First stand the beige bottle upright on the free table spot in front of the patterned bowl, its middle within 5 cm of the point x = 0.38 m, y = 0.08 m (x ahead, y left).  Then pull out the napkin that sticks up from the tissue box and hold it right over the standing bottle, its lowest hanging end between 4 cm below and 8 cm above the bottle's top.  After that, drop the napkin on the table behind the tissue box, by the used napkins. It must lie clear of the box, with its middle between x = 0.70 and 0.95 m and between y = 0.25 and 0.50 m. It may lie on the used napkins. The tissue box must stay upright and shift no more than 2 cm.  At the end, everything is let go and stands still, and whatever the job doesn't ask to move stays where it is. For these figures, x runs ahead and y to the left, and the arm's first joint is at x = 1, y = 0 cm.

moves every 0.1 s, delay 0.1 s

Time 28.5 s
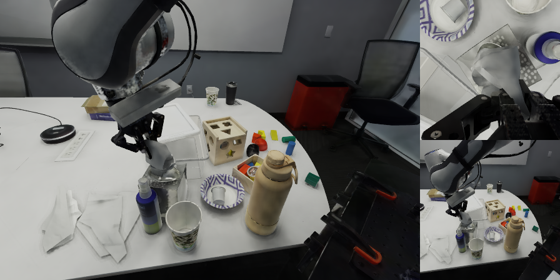C534 R465577349520598507433519428015e553459306

R504422498
R505418498
R510417496
R515418495
R526423493
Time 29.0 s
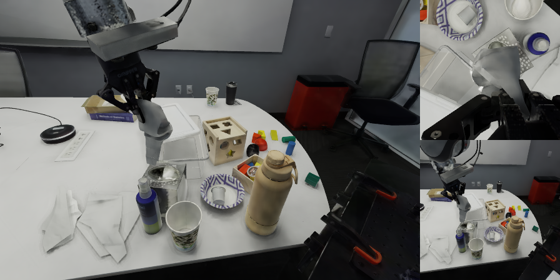C534 R465550349519598507433519429015e560449304

R535427491
R550438488
R563448484498497500490
R568464482498497500490
R569476481498497500490
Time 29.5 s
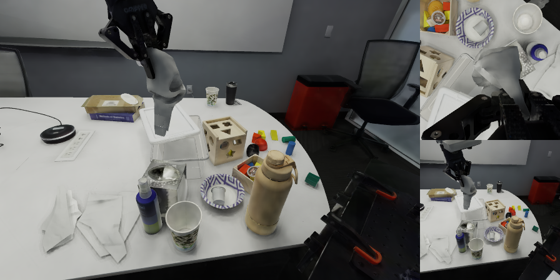C534 R476526347520598507432519429015e573437301

R567484481499497500490
R550491485499497501490
R547495485500497502490
R546498486500497503490
R550500485500497503490
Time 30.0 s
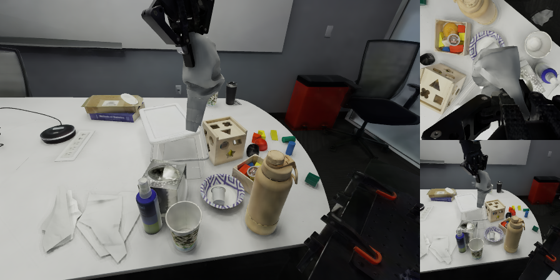C534 R494520343522597506433520429015e590428298

R540500487500497504490
R542499487500498504490
R545498487501498504490
R550499486501498504490
R539499488501498504490
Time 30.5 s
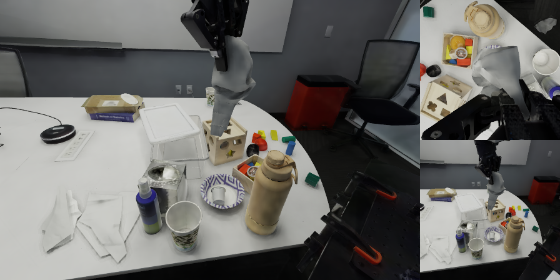C534 R509521339523597506433520428015e603423295

R541498488501498505490
R543499488501498505490
R547500488501499504490
R539500490501499504490
R536499491501499505490
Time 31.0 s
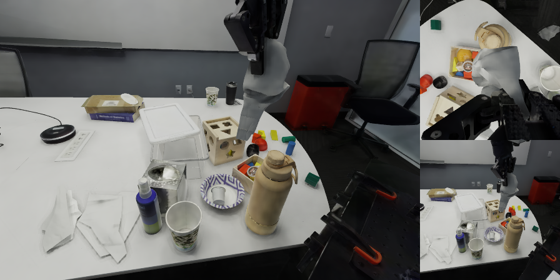C534 R523521335523597506434520428015e617421293

R532499492501499505490
R530500494501499504490
R527500495501499504490
R523500496501499504490
R517500497501499504490
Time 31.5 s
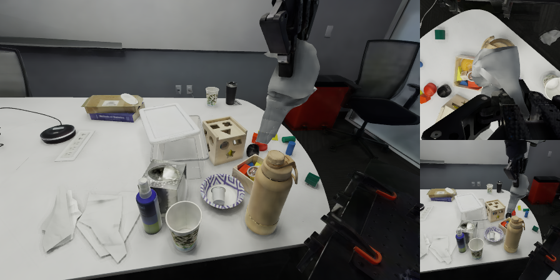C534 R534520333522597505434519428015e628421290

R515500497501498504490
R513500498501498503490
R513500498501498503490
R513500499501499503490
R513500499501499503490
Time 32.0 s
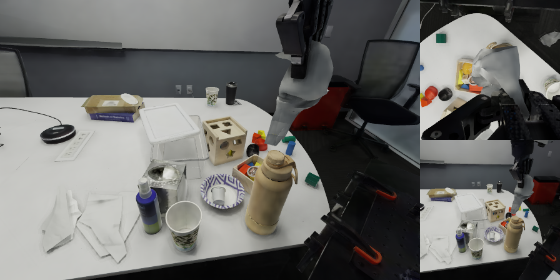C534 R538521331522597505434519428015e633422289

R511499500501499503490
R509499500501499503490
R506499500501498503490
R505500501501498503490
R504500501501498502490
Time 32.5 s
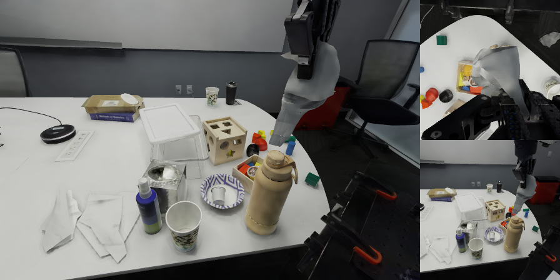C534 R540521331521598505433518428015e636423288

R503500501501498502490
R502500501501498502490
hold
hold
hold
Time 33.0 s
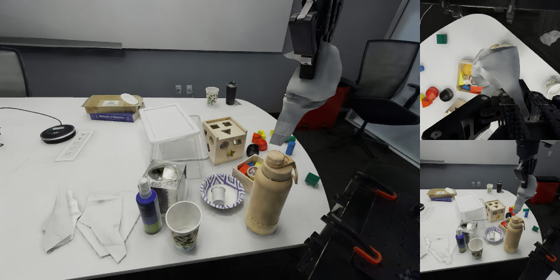C534 R541521331520598506433518428015e637423287

hold
hold
hold
hold
hold
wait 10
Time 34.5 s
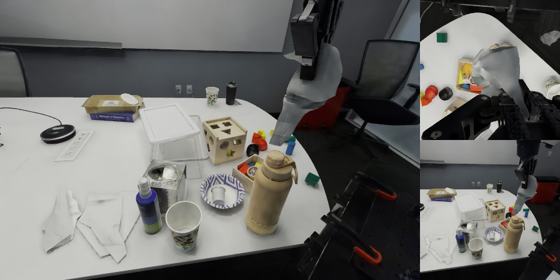C534 R541521331519598507434518427015e637423287

hold
R491501502501501501490
R484503504501500502490
R471507507501500504490
R462511508501500505490
R460512508501501504490
R457513508501501504490
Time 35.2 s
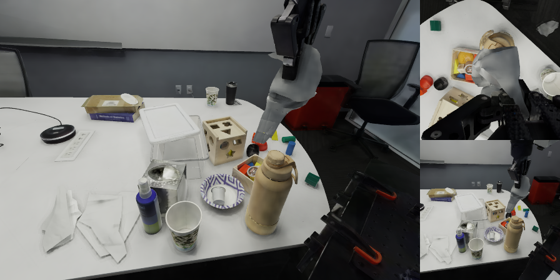C534 R533522334514599509434516426015e633422288

R454514508501501505490
R451514507501501505490
R461511504500502504490
R460511503500502504490
R457510503500502505490
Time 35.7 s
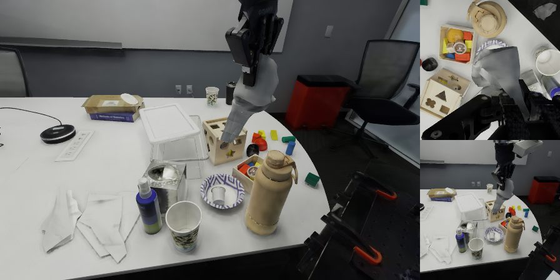C534 R518527339508599512435514426015e620421291

R453511503500502506490
R461510501500503505490
R460511501499503505490
R457511502500503505490
R452512504500503506490
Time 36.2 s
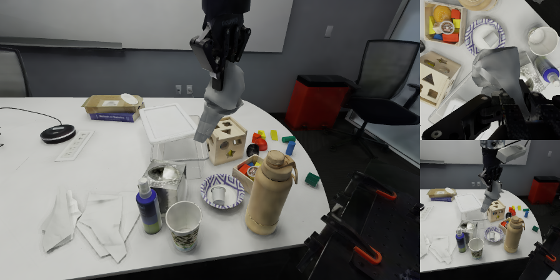C534 R504531342501599514434512425015e608422294

R460510502500503505490
R459511502499503505490
R457511502499502506490
R452511504500502506490
R460510502500502505490
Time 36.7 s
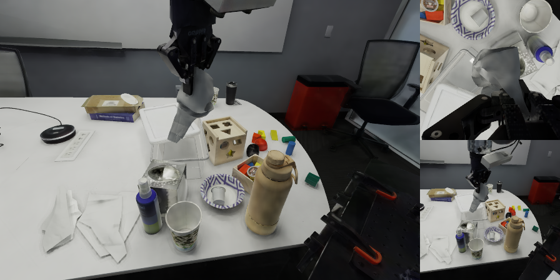C534 R489534346494599516434508425015e597425297

R459511502500502505490
R456512503500503506490
R452513504500503507490
R460511502499503506490
R459514503499502506490
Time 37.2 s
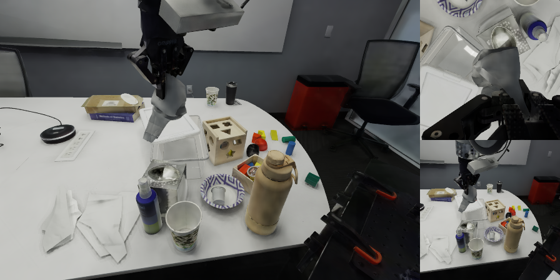C534 R475539349487597519434506425015e586429299

R457515504500502507490
R453517505500502508490
R461514503500502507490
R461517503500503507490
R459519504500503508490
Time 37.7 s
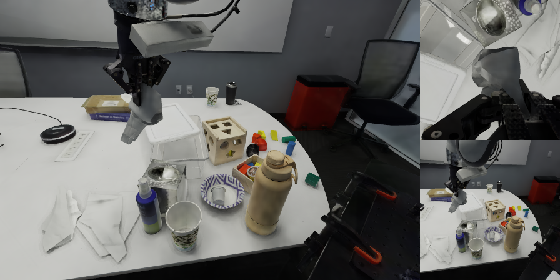C534 R461545352480596521435502424015e576435302

R456521505500502509490
R463518504500502508490
R463521504500502506490
R461522504499503505490
R457524505499503505490
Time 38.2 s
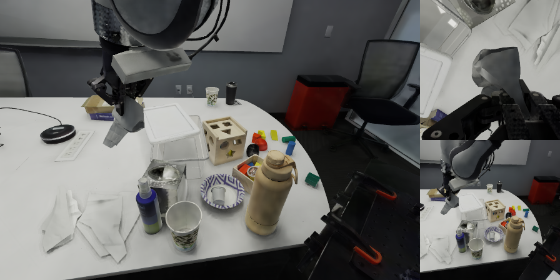C534 R449552355472593523435499424015e567443305

R463520503499502504490
R463524504499502504490
R462527504499502504490
R459530504499502505490
R465525502499502504490
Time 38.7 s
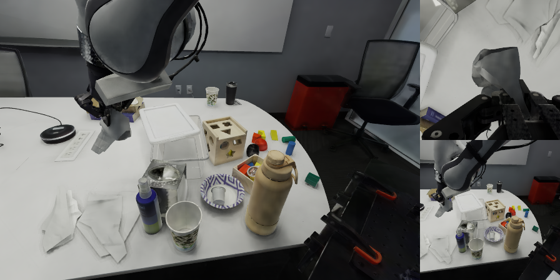C534 R438562358469592524435498424015e558453307

R465528502499502504490
R464529503499502505490
R462532503499502505490
R467527502498502505490
R467530502499502505490
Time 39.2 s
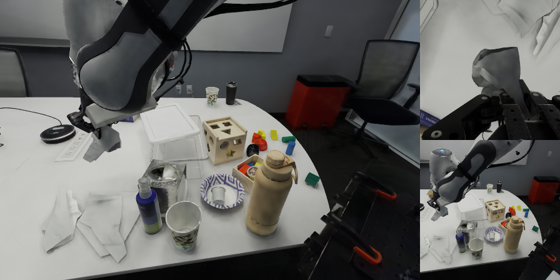C534 R428573360466591524435497424015e550467310

R467532502499502505490
R465535502499502505490
R469529500499502505490
R470528500499502505490
R473525499499502505490
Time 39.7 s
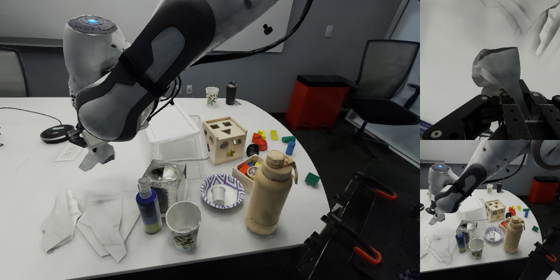C534 R420586363464590525435495424015e544482312

R474522499499502504490
R477519498499502504490
R479515497499502504490
R483510496499502503490
R486508495498501502490
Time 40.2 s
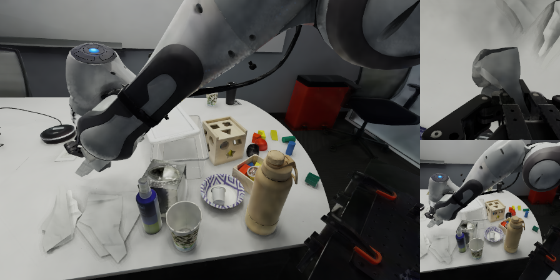C534 R414595364461588526435494424015e542495313

R488507494
R489506494
R489506494
R490506493498501501490
R491505493
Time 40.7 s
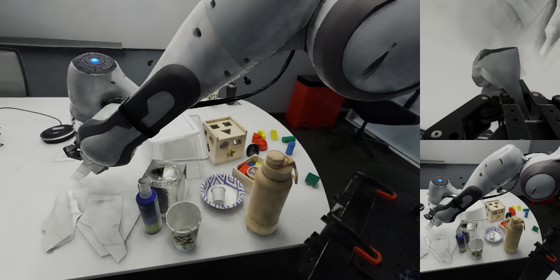C534 R412598365459587526435492424015e542503314

R493504492
R494501492
R494499491
R495497491
R496497491
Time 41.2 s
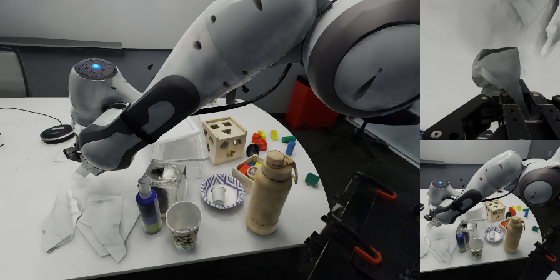C534 R411600366458587526435492424015e542506314

R497498492
R498499493
R499500495
R500501497
hold
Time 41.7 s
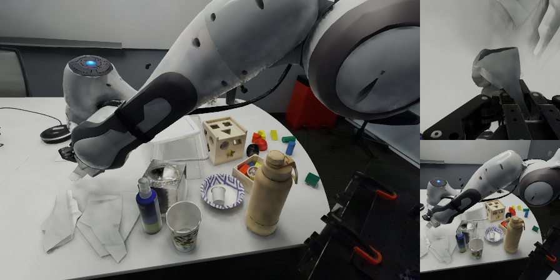C534 R409599363458588525435490425015e542507313

hold
R501500502
R501500502
R501499502
R501499502
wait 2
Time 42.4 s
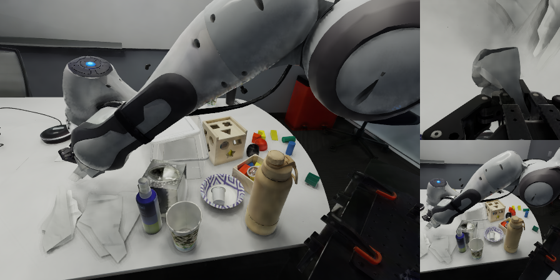C534 R410599363459588525435490425015e542507313

hold
hold
R500500499501500500540
R500500499501500500540
R500500499500500500540
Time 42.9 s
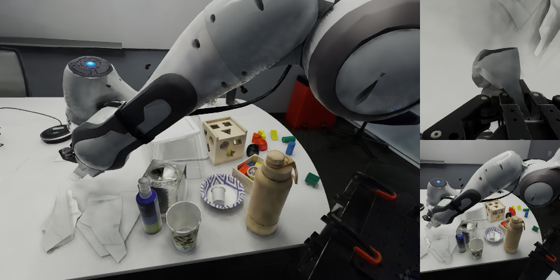C534 R410599364459588525435491425020e542507313

R500500499500500500538
R500500500500500500529
R500500500500500500520
R500500500500500500511
hold
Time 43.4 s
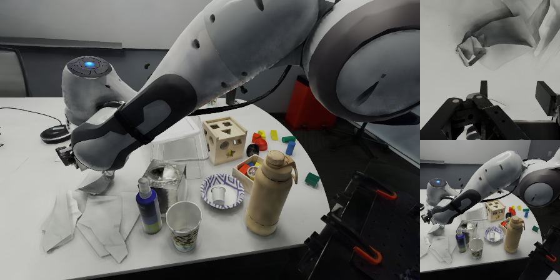C534 R410599363459588525435491424061e542507313

hold
hold
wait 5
R503493499
R507485497
R514468493500500500513
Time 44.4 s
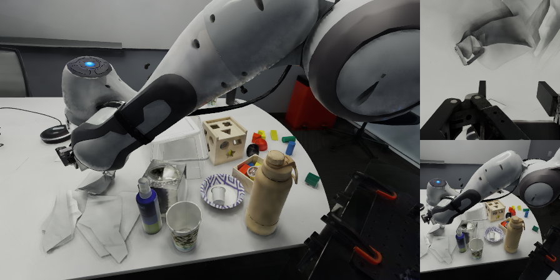C534 R410599363459587525435491424062e542505313

R522452490500501499513
R529441487500501499520
R535435484499501498511
R536445484499501498513
R535458485499501498506
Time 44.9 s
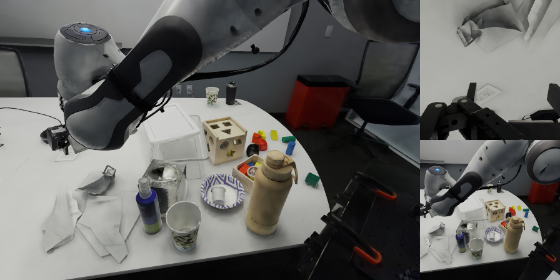C534 R412583361457587526435490424084e543488311

R529476489
R521490491
R514497494
R509500496
R506499496
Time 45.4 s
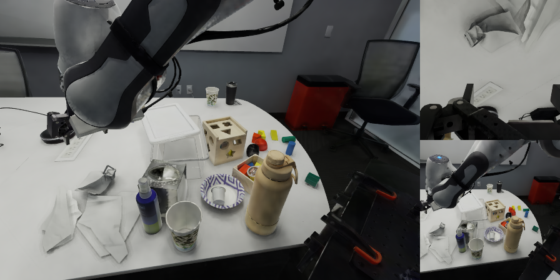C534 R419575359459588525435491425088e546473309

R504497497
R503496497
R502496498
R501497499
hold
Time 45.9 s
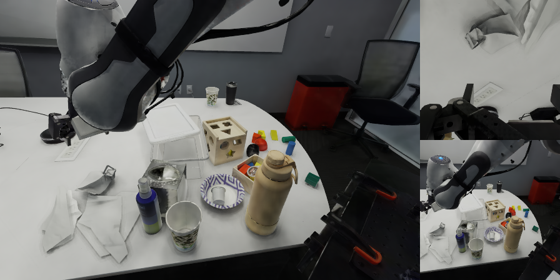C534 R420574358459588525435491425088e547472308

hold
R499501501
R499501501
R498501501
R498501501
R498501501
R498501501
R498501501
R498501501
R498501501
R498501501
R498501501
R498501501
R498501501
R498501501
R498501501
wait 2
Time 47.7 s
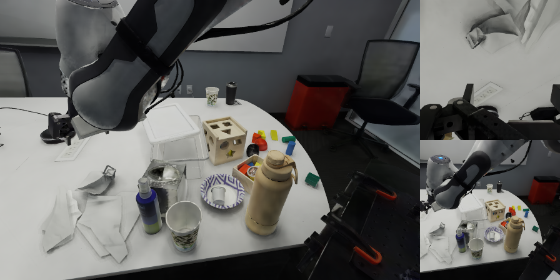C534 R420574358459587525435491425088e547471308

done
